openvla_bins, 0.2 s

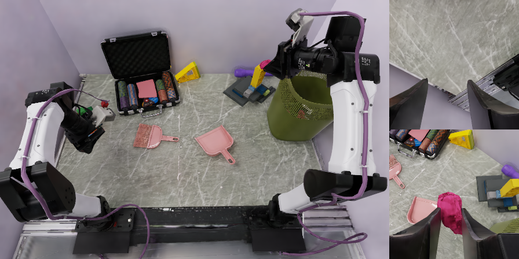R 226 -193 644, -62 -36 69, 74 -57 36, 27. L -383 54 761, 10 42 90, 68 64 -37, 52. Camera 858, 2 -52 -86

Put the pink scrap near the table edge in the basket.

149 122 127 129 134 139 0 128 128 128 128 128 128 151
